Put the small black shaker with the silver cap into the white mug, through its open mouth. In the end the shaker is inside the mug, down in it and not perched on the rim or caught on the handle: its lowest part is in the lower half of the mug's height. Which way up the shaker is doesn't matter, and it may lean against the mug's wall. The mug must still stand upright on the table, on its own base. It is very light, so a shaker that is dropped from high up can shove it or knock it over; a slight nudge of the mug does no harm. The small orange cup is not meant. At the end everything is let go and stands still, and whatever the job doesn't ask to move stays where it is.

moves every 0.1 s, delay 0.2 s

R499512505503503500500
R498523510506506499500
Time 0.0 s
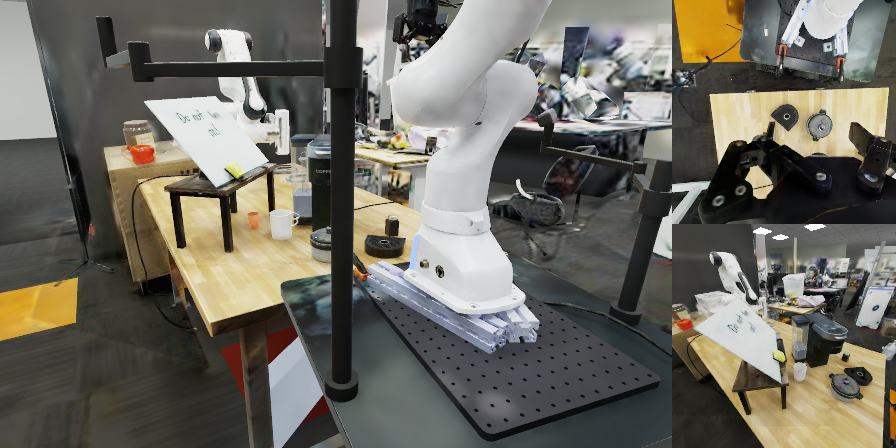C520 R547493512499598480412489453088e562427407

R497533512508507499495
R497532511508508499495
R498530512508508499493
R498531512508508499500
R497531513508508499495
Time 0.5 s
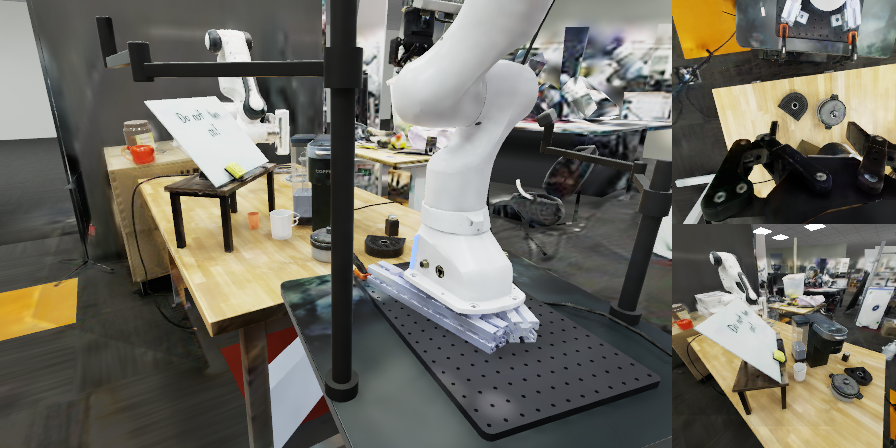C520 R545508518498600492407496464083e561428405

R497531512508508498500
R498531513508508498495
R498532513508508499500
R499532514508508499495
R498531513508508498500
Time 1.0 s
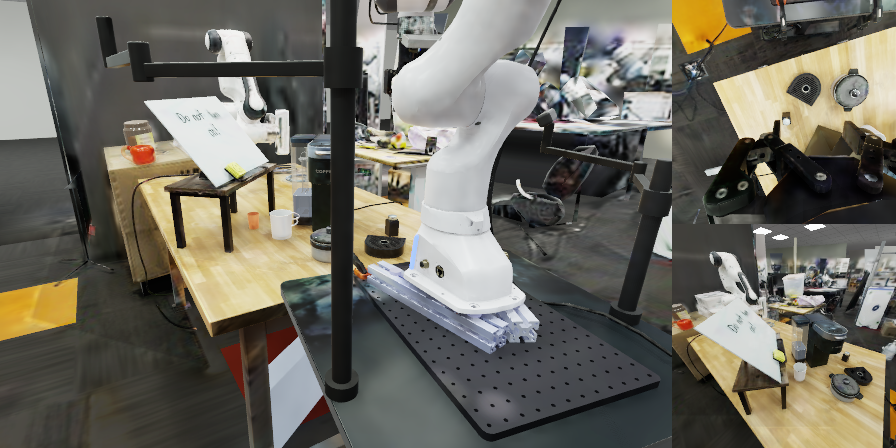C520 R543524525500600506402501478074e560427406

R497531513507508498495
R497531514507508499500
R499531515508508499495
R498531514509507498500
R498531513509508498495
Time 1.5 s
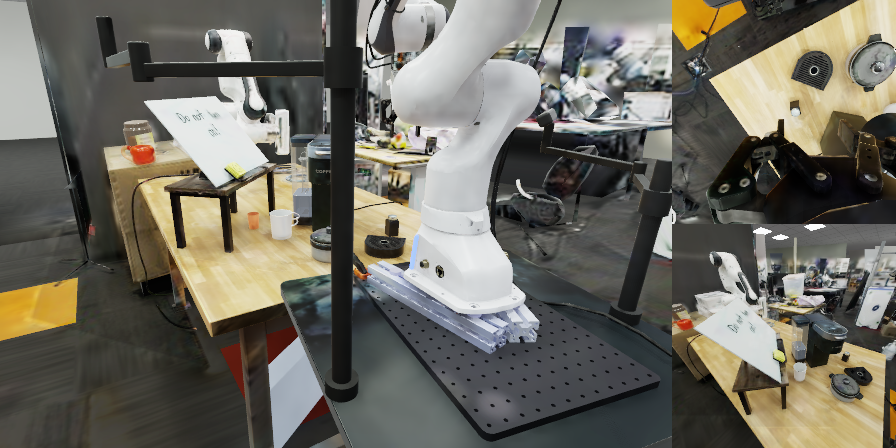C520 R542540532504598519400505494068e555425414

R498531513509509499500
R498531514509509499495
R498531514509509498500
R497531514509509498495
R498530515509509498500
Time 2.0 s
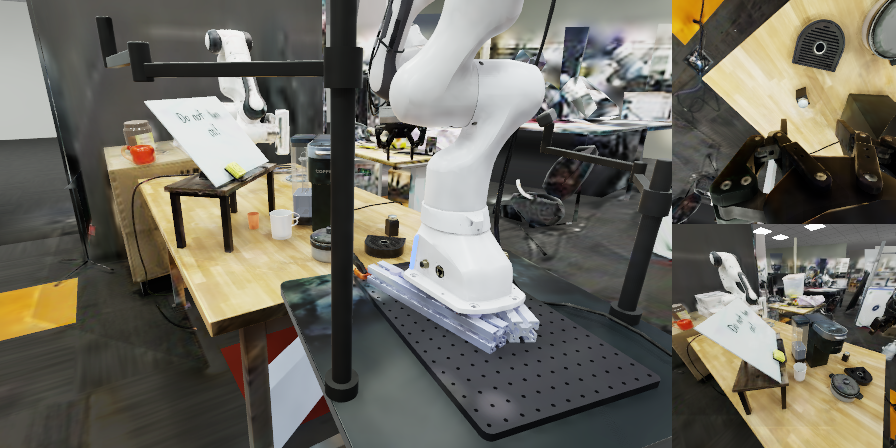C520 R541557538510594533401507510060e550424430

R498531516509510499500e513509554
R496533516510510499500e517511554
R497529513509508499500e514511545
R499533516510509499500e513514548
R499536519512510499500e512517549
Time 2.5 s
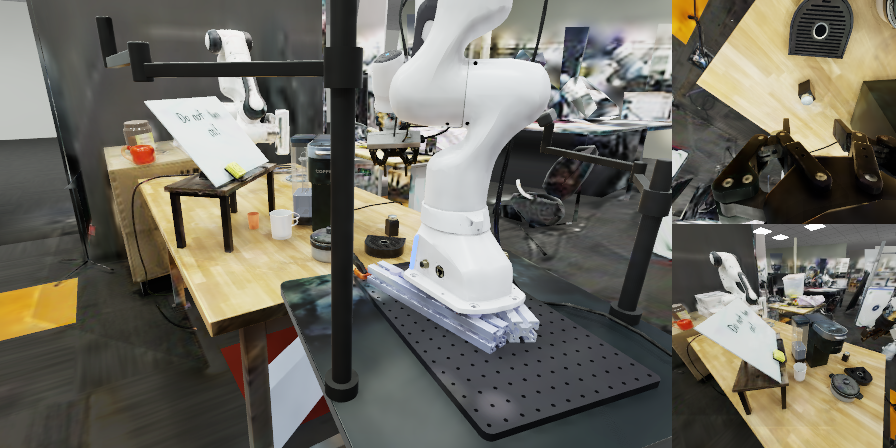C520 R539568542517590541403508523057e550427449

R497539521513511499500e510520550
R495537520512511500500e506521546
R495522513508506500500
R497514509505504500500
R501511508505505500500
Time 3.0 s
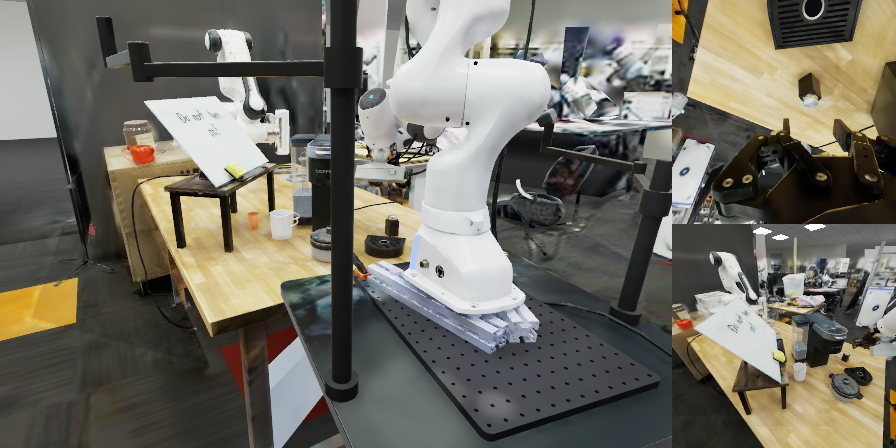C520 R539584549525583551408504539057e554434467

R498518507505504499500
R497515506504503499500
R498508506503503500500
R500506505502502500500
R499508504502502500500
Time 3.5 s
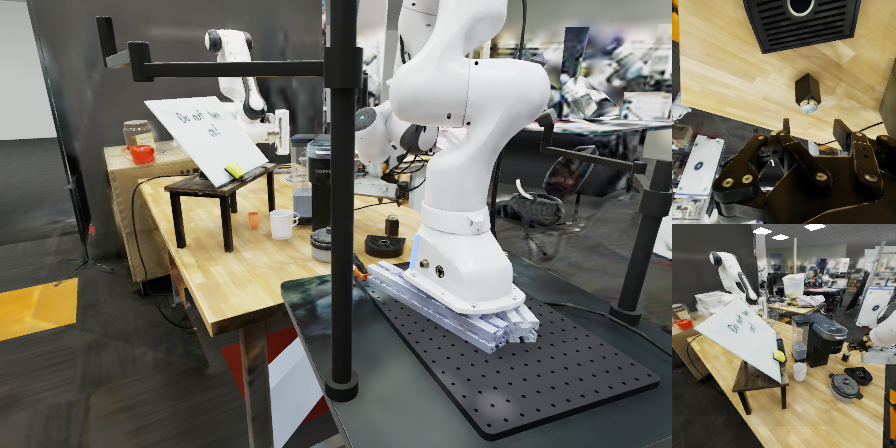C520 R538590552530578555411502546057e553439475

R498508504503502500500
R498507504503502500500
R499507504
R499506503501501500500e507507508
R500502503e507504504
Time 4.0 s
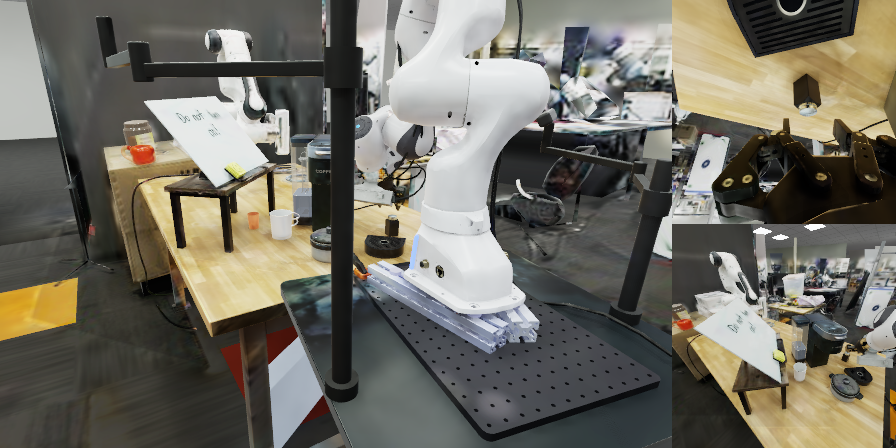C520 R538594554532576557413500549057e554442479

hold
hold
hold
hold
hold
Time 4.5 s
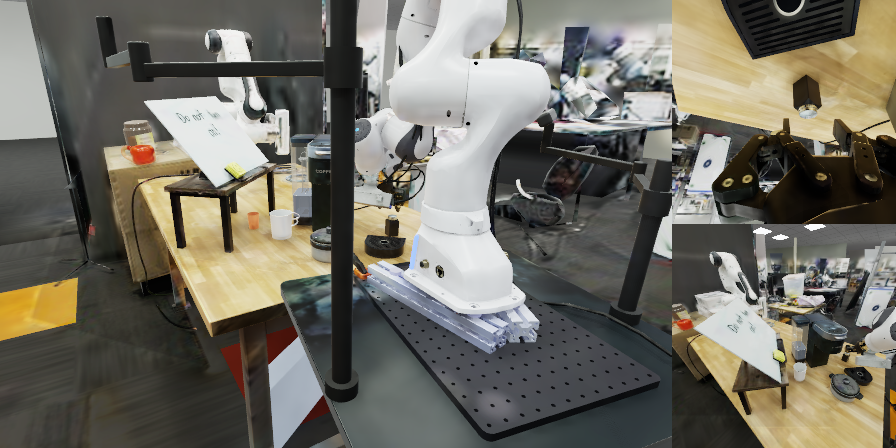C520 R538595554532576557413500550057e555444481

hold
R503507508
R506512515
R505513513
R504511510
R504508508
R505510510
R503510507e512511509
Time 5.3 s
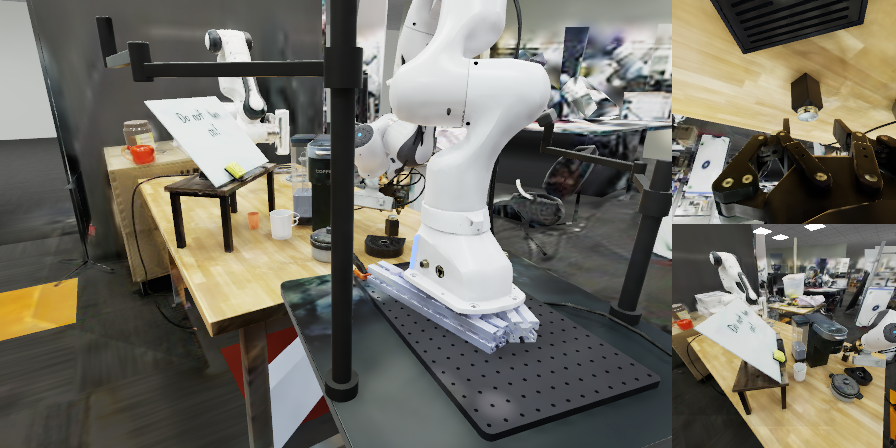C520 R540599560532576557413500550057e558448485

R502506506e513509506
R504505504
R503506504
R501507504
R502507504
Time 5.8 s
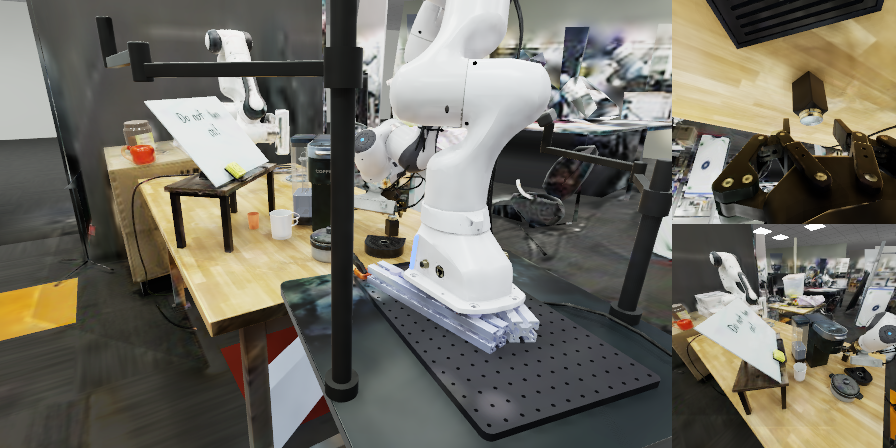C520 R542602563532576557413500550057e561452488

R502504503500501500460
R500502501500501500460e508504502
R500501500500500500460e508503501
R502502499500500499460
R501501500500500499467
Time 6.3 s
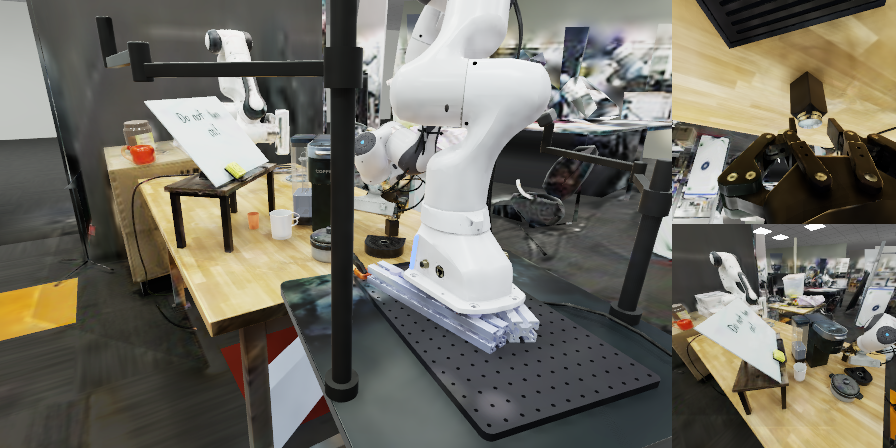C520 R542604564532576557413500550033e563454490

R499501499500500500471
R500501499500501500472
R502501500500500500472
hold
hold
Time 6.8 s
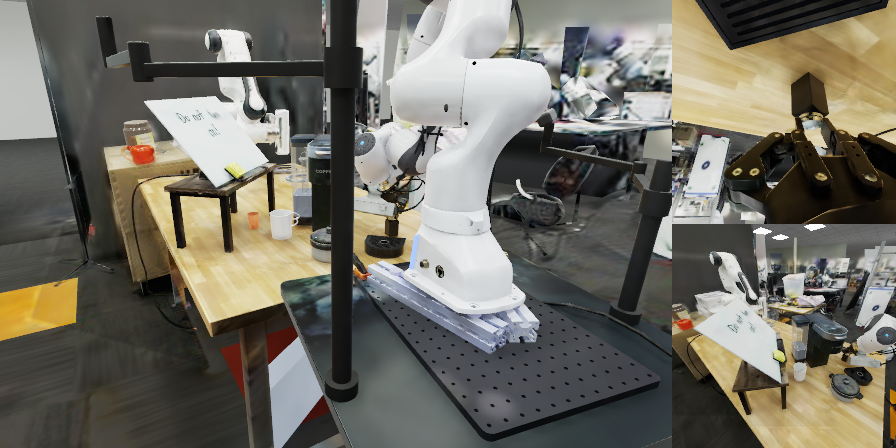C520 R542604564533575557413500550029e563453489

R498488497
R496476493500498500490
R492466487500496500490
R490467482499495500490
R487474478499495500490
R486476478500495500490
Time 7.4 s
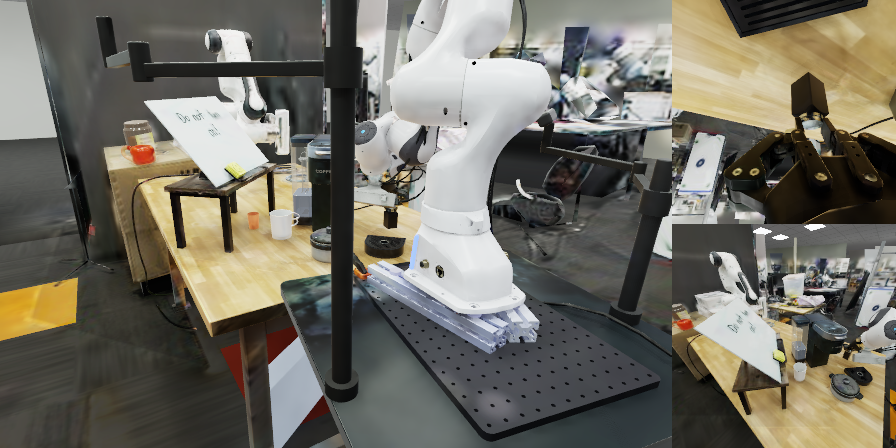C520 R540595561530576558411500546029e561446483

R484479475500495500490
R483481474500496500490
R483482474500497500490
R482483474501497500490
R481484474501496500490
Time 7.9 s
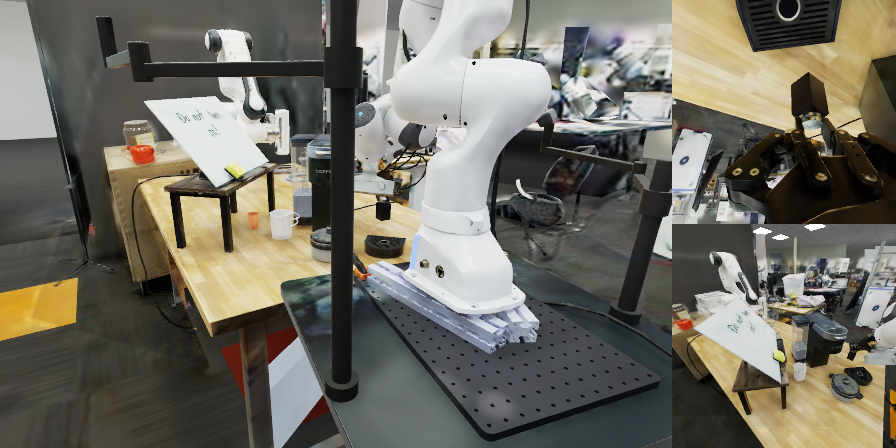C520 R530584547524576560407500537029e554435468

R481485474501496500490
R478486476500496500490
R475487478501497500490
R471490482501497500490
R470492484501497499490
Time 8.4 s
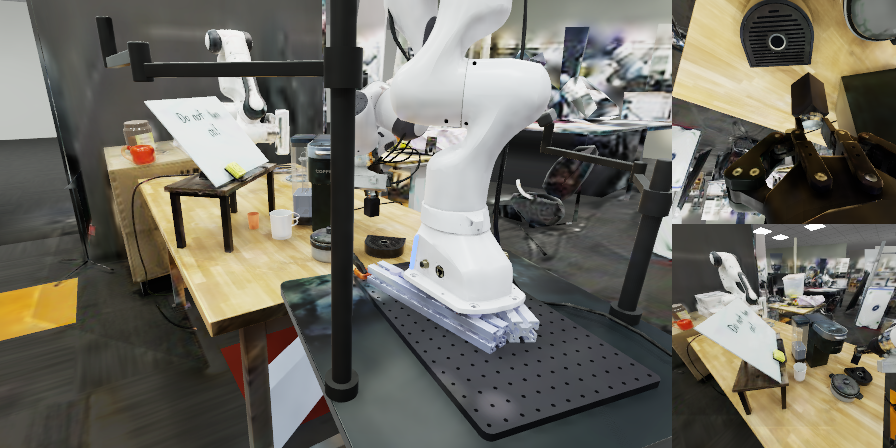C520 R521578535520576562405500530029e547429457

R469494488
R469494490500499499490
R467496493
R466497496
R465500498
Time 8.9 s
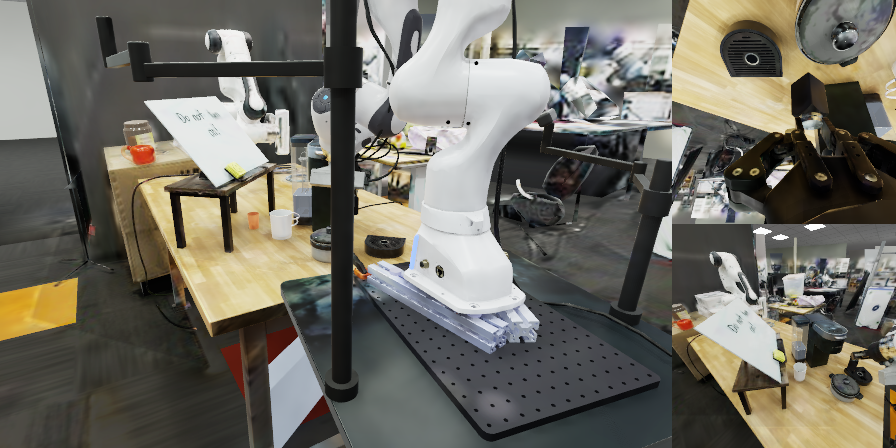C520 R504574528517575563403500526029e541428452

R465500499500499500490
R466501501
R466501503
R465502507
R466502509
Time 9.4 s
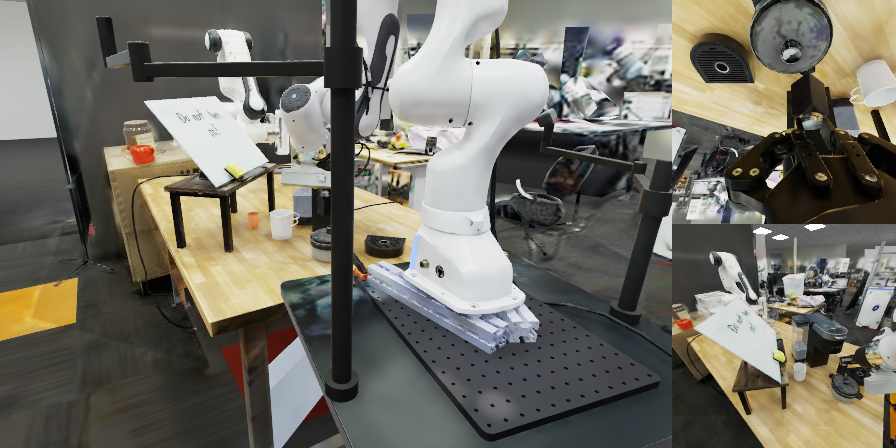C520 R486574527516576564403500525029e538431459

R468503513500499500490
R469502516
R471503520
R472503522500499499490
R475504525500498499490
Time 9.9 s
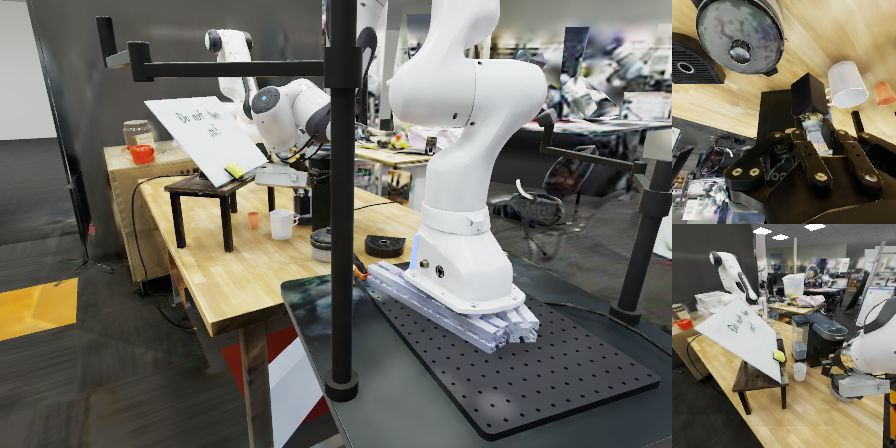C520 R469576533515576564403499524029e536439472

R476503527
R479503529501498500490
R480503529
R488502518
R491502515500498500490
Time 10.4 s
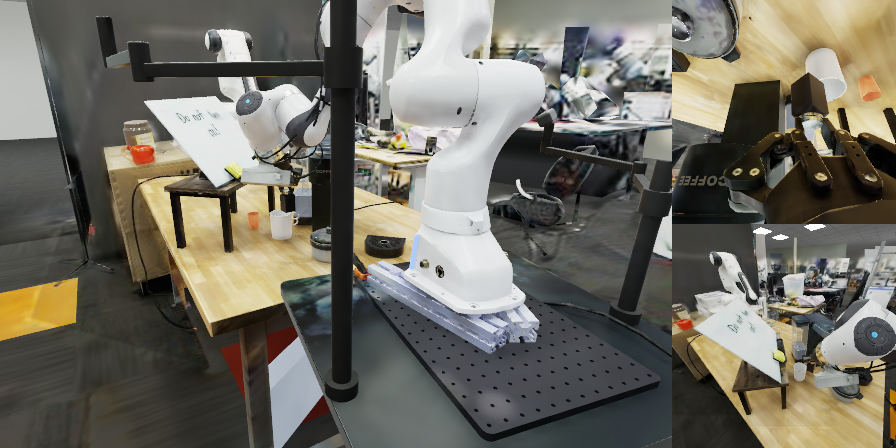C520 R456578548514575564402500522029e532448483

R491500515
R490501519
R492502514
R494501509
R495499508501499500490
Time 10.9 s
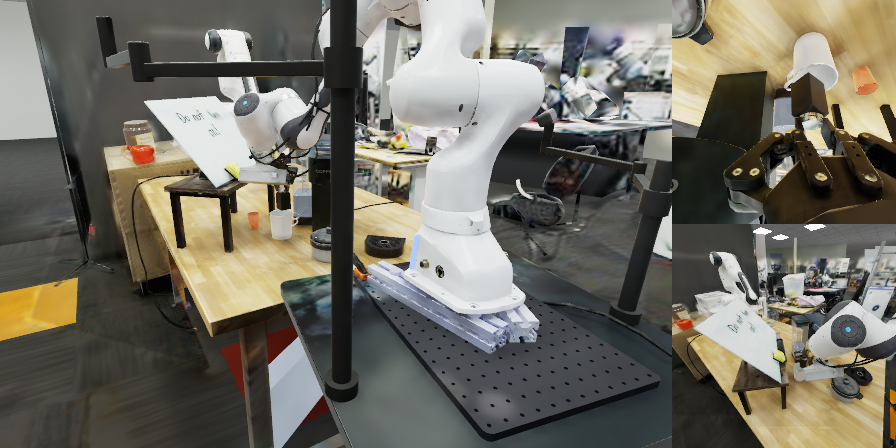C520 R453580556513576564402500520028e531453488

R495499508
R495500508
R495500507500499500490
R495500507e495501499
R496500506e495500499
